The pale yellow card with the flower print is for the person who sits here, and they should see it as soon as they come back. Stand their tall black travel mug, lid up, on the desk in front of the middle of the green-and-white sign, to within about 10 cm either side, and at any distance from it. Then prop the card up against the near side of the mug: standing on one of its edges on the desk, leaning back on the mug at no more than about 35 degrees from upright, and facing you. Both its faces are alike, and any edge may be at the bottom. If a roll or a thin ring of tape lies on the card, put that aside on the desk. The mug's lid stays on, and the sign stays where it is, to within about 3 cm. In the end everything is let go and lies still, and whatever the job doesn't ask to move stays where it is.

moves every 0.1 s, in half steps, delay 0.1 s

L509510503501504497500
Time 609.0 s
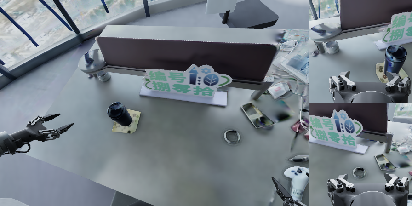C559 R575624257492558581599498512090e509604148 L388623310542559569584502446089e346580173

L518520505503510497500
L539544511505520494500
L557564516505528490500e454510554
L571584520507536487500e449522577
L577596520508540487500
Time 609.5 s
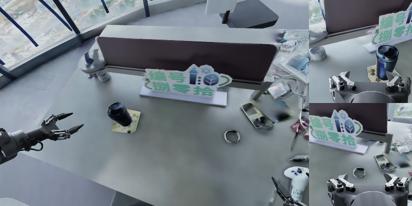C559 R575624257492558581599498512090e509604148 L400633314560551562572501430089e341583182

L571594520507538487500
L562586518505534488500
L542560514504522492500
L526542509503512495500
L511520503501506497500
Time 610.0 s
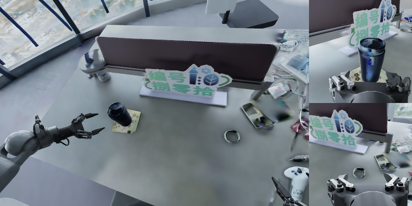C559 R575624257492558581599498512090e509604148 L415650317578542547552500415089e336591199

L501508502
hold
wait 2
L509502503
L519504507
L535506510
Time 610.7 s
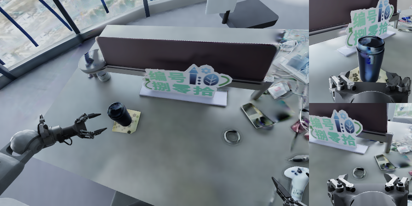C559 R575624257492558581599498512090e509604148 L416651318578542546551500414089e337594202

L544508513
L551510515
L551512515
L548518521
L548522525
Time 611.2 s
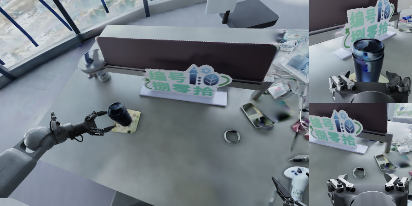C559 R575624257492558581599498512090e509604148 L428654322578542546551500414089e341599207

L546524527
L548526525
L536522520
L526516515
L511510507498500501460
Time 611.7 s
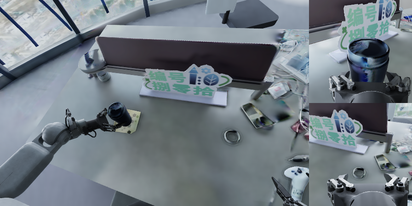C559 R575624257492558581599498512090e509604148 L437659328578542546551500414089e347605213

L506504500498500501460
L502502499500500500460
L501502497500500500460
L501502497500500500460
L501502497500500500460
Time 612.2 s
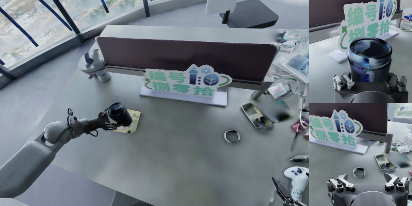C559 R575624257492558581599498512090e509604148 L438659328578542546551500414078e347606214

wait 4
L502490499
L500478500
L515460493500502500490
L525444492502504499490
L566454475503510497490
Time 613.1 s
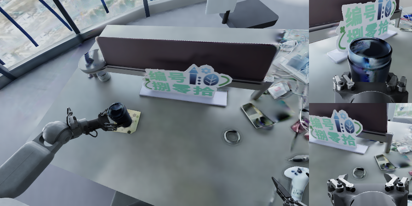C559 R575624257492558581599498512090e509604148 L440655326578543545550499414078e348606214

L598476457503514497490
L619486446501516497490
L617486447501514497490
L618484448503514497490
L619488446503516497490
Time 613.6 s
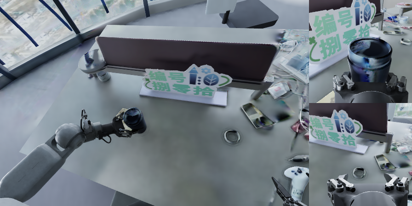C559 R575624257492558581599498512090e509604148 L466655313583544535540499408078e355611215

L618486448501516497490
L616488449501516497490
L603496455501514497490
L591502461501510497490
L554518479501506497490
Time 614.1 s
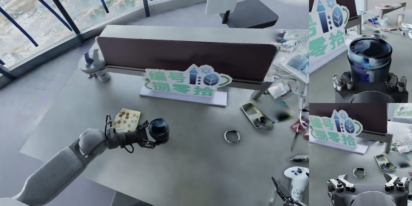C559 R575624257492558581599498512090e509604148 L491655301587543526529500404078e364616218

L529528491
L506532505
L504522505e495500518
L502506508e491500518
L497502505
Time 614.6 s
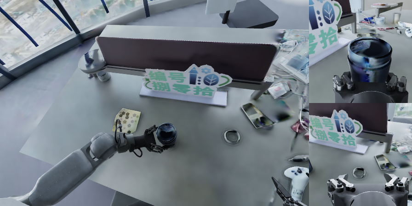C559 R575624257492558581599498512090e509604148 L497661298588541524526499404078e368617220

L495502506
L495502506
L495502506
L495502506
L495502506
L497502503
L497502503
L497502503
hold
L499502503500500500514
L498502501500500500513
L498502501498500501511
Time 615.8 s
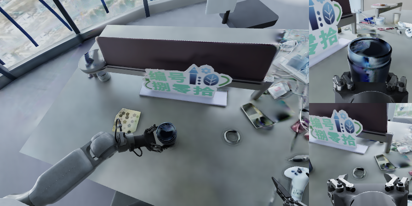C559 R575624257492558581599498512090e509604148 L496662299588542524527500404086e367617221

L504496499
L506494498
L504494499
L504494499
L502496499
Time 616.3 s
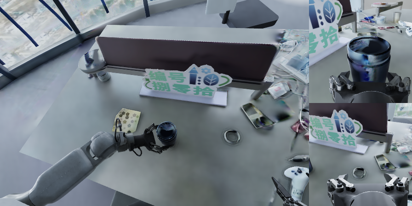C559 R575624257492558581599498512090e509604148 L496661299588542524526499404089e367617221

L502498499
L493496498
L484492495
L454482487
L431472482
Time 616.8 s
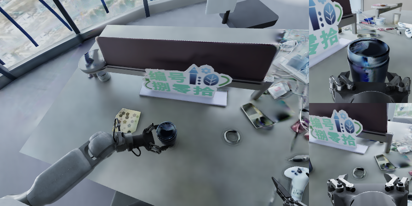C559 R575624257492558581599498512090e509604148 L493659298588541523526499404089e363615219

L421466481
L421462481
L407460491
L394456504
L383454516
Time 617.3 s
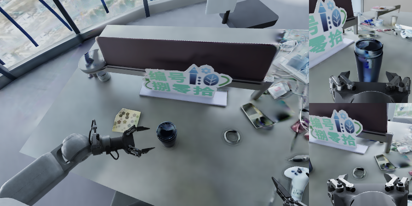C559 R575624257492558581599498512090e509604148 L470649295588542523526498404089e346604213

L378452517
L374452520
L374454520
L401466525504510513500
L427480527507520523500
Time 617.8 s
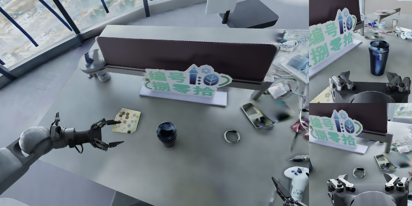C559 R575624257492558581599498512090e509604148 L441638299587544521524499403089e330589215

L459488536510532531500
L475498539510538539500
L488504543511542543500
L496508541512546544500
L499512544512548546500
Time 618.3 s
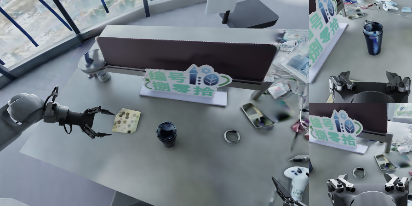C559 R575624257492558581599498512090e509604148 L435638307571571498487510401089e325582243

L502510547512548546500
L508512546513548542500
L510514545514550539500
L508518546517552534500e565478614
L508520546518554530500e558462605
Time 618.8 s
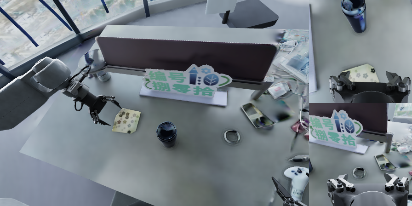C559 R575624257492558581599498512090e509604148 L437641318536592484442509419089e340583275

L500526546519556528493
L504526545518558526493
L502530547519558519488e541456563
L501532550521560514492
L500538546521562512488
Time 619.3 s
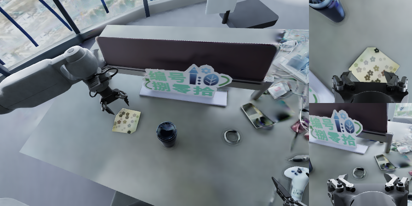C559 R575624257492558581599498512090e509604148 L438647329512599490410506457079e351575293

L505538542519562509492
L505540542517558507488e515470527
L500542542517554507492e512464526
L499546542515546508493
L499554536512540505500
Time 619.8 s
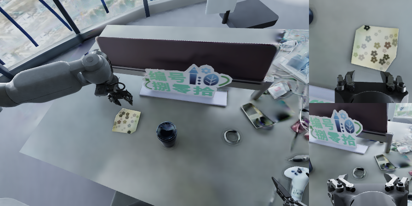C559 R575624257492558581599498512090e509604148 L440657341503600505401502514063e357570299

L501562531508528504500
L497572524503516503500e523498514
L499560517501510502500e522490516
L489540518501506504500
L493518511
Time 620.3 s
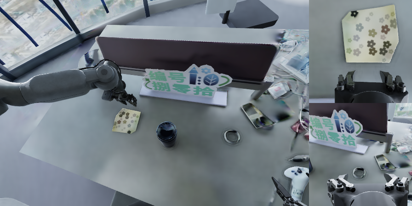C559 R575624257492558581599498512090e509604148 L442670347503600509404501529061e360570301

L496508501
L495506497
L497504497
L497504497
L495504497
L497504499
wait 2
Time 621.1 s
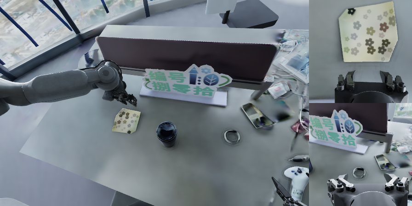C559 R575624257492558581599498512090e509604148 L441671348502600509405500530061e361570302

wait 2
L499504498
L499508496
L496510495
L496510495e504480511
L496510495e504474513
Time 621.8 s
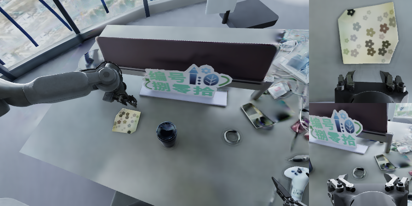C559 R575624257492558581599498512090e509604148 L441673346503600508405500530061e361571302

L494502502
L497504499
L497506499
L497504499e505482511
L497506499e508478512
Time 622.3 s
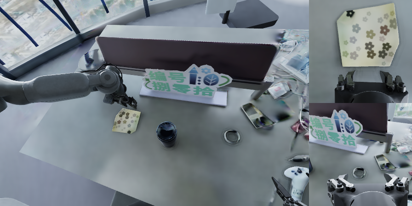C559 R575624257492558581599498512090e509604148 L440676345503600508405500530061e362567303

L497502505
L501504502
L501504504
L501504504e511488509
L501506502e512484511
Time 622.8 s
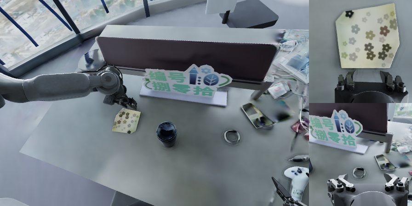C559 R575624257492558581599498512090e509604148 L440677345503600508405500530061e363565305

L497504505
L499506504
L500500500
L500500500
hold
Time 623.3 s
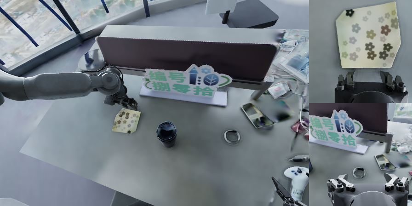C559 R575624257492558581599498512090e509604148 L440677346503600509405500530061e363563306

hold
hold
L500502500
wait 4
L499500498
L499496496
L493496485
L487494477496498501500
L479496460494494502500e482484497
L477496446494490502500e475486493
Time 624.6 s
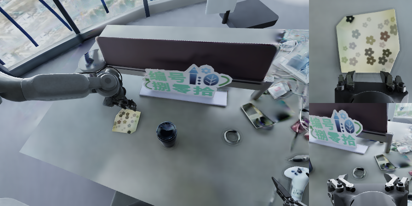C559 R575624257492558581599498512090e509604148 L439677342502600507404500529061e362563305

L476494436494490502500
L479496433494492502500
L482498430494496500500
L484498428494498500500
L484498428
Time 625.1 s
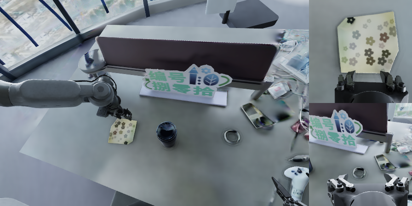C559 R575624257492558581599498512090e509604148 L433676325500600502402499521061e355562302

L487498426496500501500
L486498427e471516475
L486498429e468518472
L488498428
L491496430
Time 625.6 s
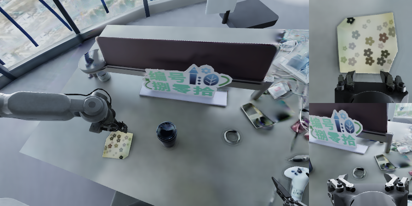C559 R575624257492558581599498512090e509604148 L429676309499600500402499521061e349564297

L487496431
L484498428
L486498429
L486498427
L486498427e476516472
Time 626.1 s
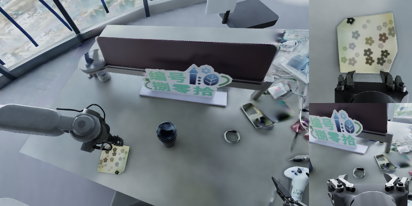C559 R575624257492558581599498512090e509604148 L425676290499600500402499521061e344566293

L484498428e476518470
L487498433
L490496440
L491498457
L494498473
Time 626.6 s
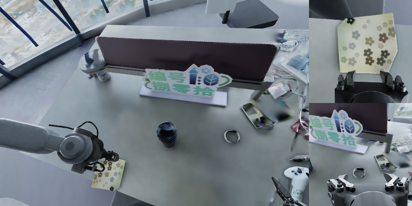C559 R575624257492558581599498512090e509604148 L422676275499600500402499522061e340569288

L498498492
hold
hold
hold
L499486503
L499474504
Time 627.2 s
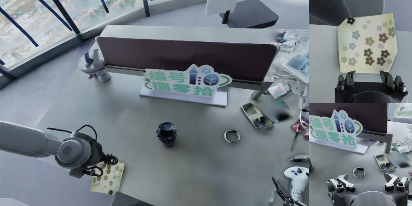C559 R575624257492558581599498512090e509604148 L421675273499600499402499522061e338568286

L500454506500498494500
L500440506501498489500
L485450486502492472500
L476466463501486458500
L449482438496482453500
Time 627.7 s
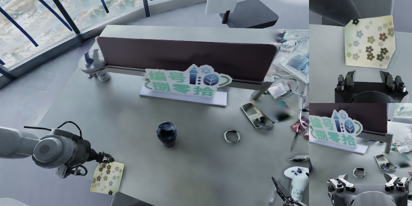C559 R575624257492558581599498512090e509604148 L419665272518598502403518516061e326555275

L453486431497482449500
L442490430497480449500
L441492432497478449500
L434498437497478451500
L432500435497480451500
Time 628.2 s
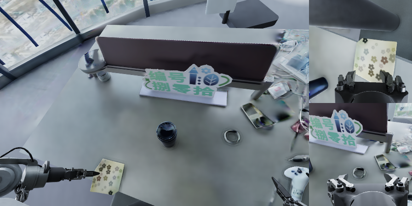C559 R575624257492558581599498512090e509604148 L411659258560579507420560502061e311534250

L434506437500482452500
L435514439498482453500
L450530447498488454500
L455546457502492460500
L475566472506498465500e539650530
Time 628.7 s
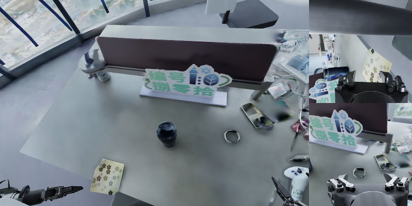C559 R575624257492558581599498512090e509604148 L400660245590539521462592491061e315548256

L484582482505502469500e543650497
L491568499505500477500
L492552500507500487500
L492526500
L498510501
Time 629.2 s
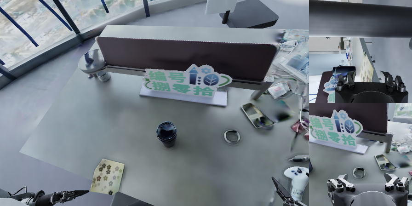C559 R575624257492558581599498512090e509604148 L398673242595521521479598495061e322573258

L499502504
L499500504
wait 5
L512502505
L523502507
L541500510
L554500510
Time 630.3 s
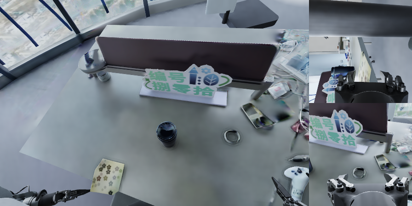C559 R575624257492558581599498512090e509604148 L401674244595522521478597495061e323574258

L549498510e498504488
L540498508e495502485
L516492505499500498481
L506482500499500498481
L500478500500500500469
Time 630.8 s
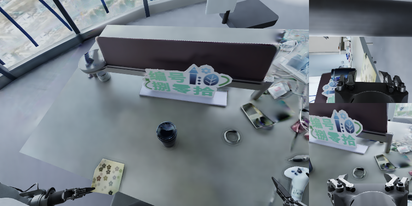C559 R575624257492558581599498512090e509604148 L408673245595521521480598495045e322574257

L502476499500500500479
L502478499500500500471e484476490
L502480499500500500481e486478488
L502484499498498501481
L502490499500500500490
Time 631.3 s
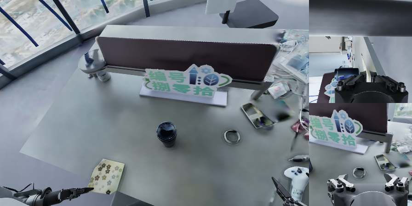C559 R575624257492558581599498512090e509604148 L408668246595522521479598495004e320569256

L503494497
hold
hold
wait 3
L505490509496500501499
L511482515492498500499
